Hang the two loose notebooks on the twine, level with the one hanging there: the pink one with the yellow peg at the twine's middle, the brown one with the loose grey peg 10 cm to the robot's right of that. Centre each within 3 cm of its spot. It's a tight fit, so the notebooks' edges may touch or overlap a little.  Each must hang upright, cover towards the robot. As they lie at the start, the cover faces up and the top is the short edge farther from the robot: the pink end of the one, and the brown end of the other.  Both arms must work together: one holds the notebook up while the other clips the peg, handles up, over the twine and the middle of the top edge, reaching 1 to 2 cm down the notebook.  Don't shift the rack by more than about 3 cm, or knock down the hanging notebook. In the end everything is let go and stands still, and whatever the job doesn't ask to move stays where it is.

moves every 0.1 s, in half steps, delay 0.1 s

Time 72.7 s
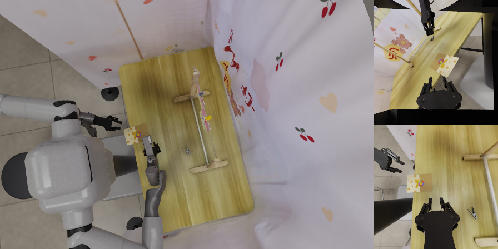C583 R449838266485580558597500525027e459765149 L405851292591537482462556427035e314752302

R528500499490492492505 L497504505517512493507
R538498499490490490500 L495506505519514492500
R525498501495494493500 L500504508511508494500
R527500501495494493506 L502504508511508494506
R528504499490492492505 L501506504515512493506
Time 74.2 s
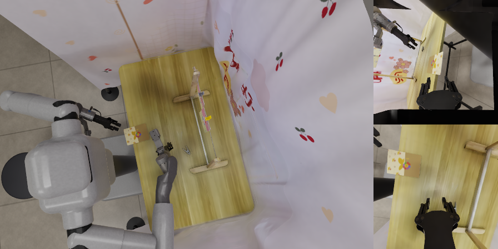C583 R466842264491593535589492544042e471753165 L401857290587534465454582465047e317759307

R530508498490494492500 L506506501511510492500
R532508498490494492500 L506504499512510489500
R530508498490494492500 L506504501512510488500
R533508500488494490500 L506506499510512490500
R531508500488494492500 L508504500510512490500
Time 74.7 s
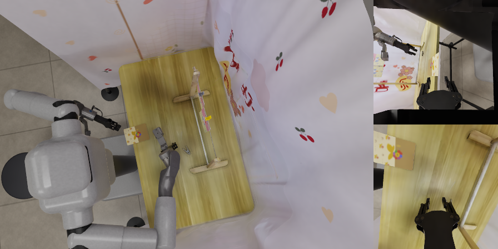C583 R473845263495597526586491550042e473750172 L401859289586531459458588478047e319763309

R533508500490496492500e504494530 L510502500510510488500
R535508499490496492500 L510502498510508488500
R531508500488496492500 L508502498510510488500
R523504502493496493500 L506500501506506491500
R523504502493498495500 L509500502506506491500
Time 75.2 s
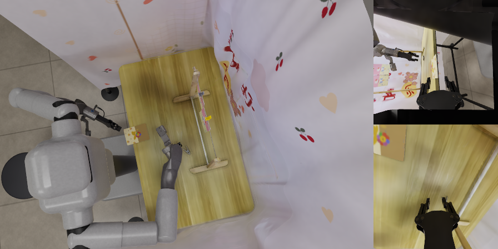C583 R481848262501599515583491555042e474747181 L402861287584527453465593491047e322767312

R524506499493498495500 L508500498508506490500
R527504501493496495500 L510500500508506488500
R522504500493498495500 L510498498506506489500
R523502502493498495500 L508500500504506491500
R519502502493498497500 L508500500505504493500
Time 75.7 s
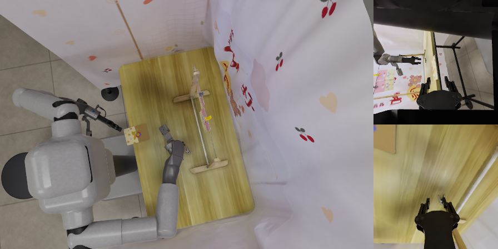C583 R485850261504600508582492557042e474746186 L403861286583524450472596499047e324769312

R517502503 L506498501503502493500
R515502501497498496500e497508507 L506496501503502493500
R514502499495498497500 L506498501503504493500
R509500504 L508498500503504493500
R511500506497500496500 L508498500503502493500
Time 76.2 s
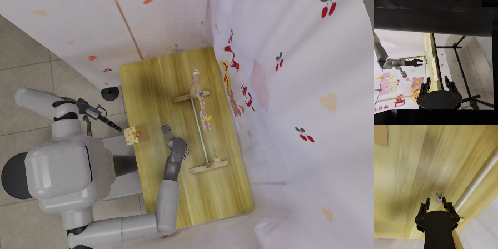C583 R489851261506600503581493559042e473746189 L403862286583522448476597503047e325771313

R513500502 L508496500503502493500
R511500502498498498500 L506496501
R510500500498500498500 L506496501501502496500
R509500502498500498500 L506496501503502495500
R511500502498500498500 L507498503
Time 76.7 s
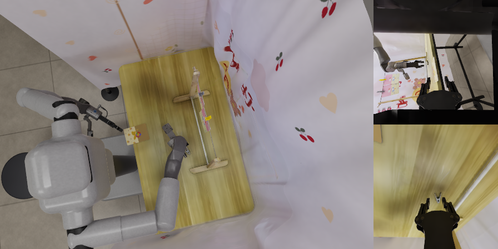C583 R491852261507600501580494559042e473747192 L404862286582520447479598506047e326772313

R511500502498498498500e497512505 L504498501501502496500
R509498502e496514503 L504498499503502495500e509504513
R503500506500500500500 L502500500503502495500e509502515
R509500502498500498500 L501502496
R509500504 L504500497503502495500
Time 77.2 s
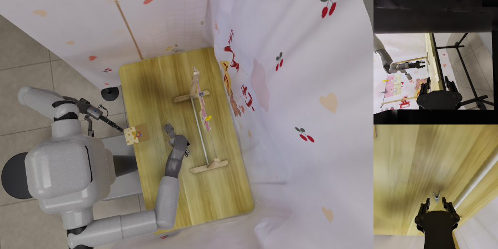C583 R493852261508600498580494560042e472748193 L404861286582519447482598507047e327773315

R509500502498500498500 L502500500503502495500
R508500500 L502500500503502495500
R507500503
R504500501
Re498510498
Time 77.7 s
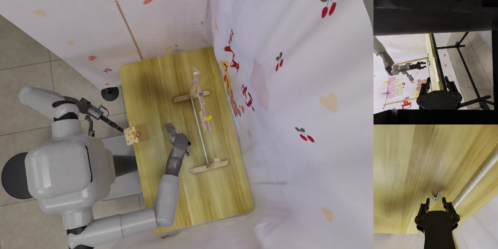C583 R494852261509600497580495560042e472748195 L405862285582518446484598509047e328773315

hold
R499498504
R501496504
R503496504
hold
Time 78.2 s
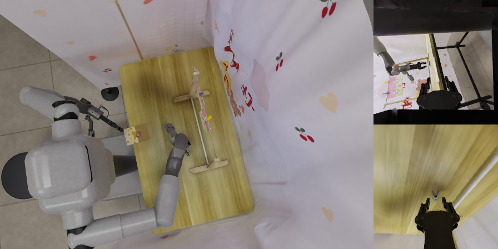C583 R494853261509600497580495560042e472749194 L405861285582518446485598510047e328773315

hold
hold
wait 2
R500512498 L511502492497500494500
R498524498 L520502486494500489500
R496532501498502500500 L525504483491500487500
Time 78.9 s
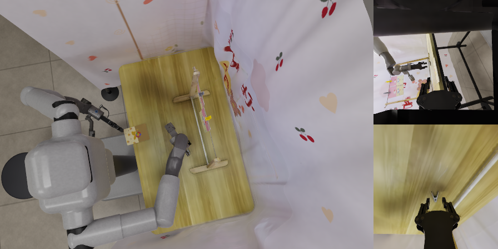C583 R494853261509600497580494560042e471750195 L406861285582515445488599508047e329775315

R496530501 L524506485492502489500
R500530498 L522504486492502489487
R501532496 L522502486492500489487
R500524498e491526498 L514502489495500493491
R500516498500500500492e493522495 L509502494497500496486e516510507
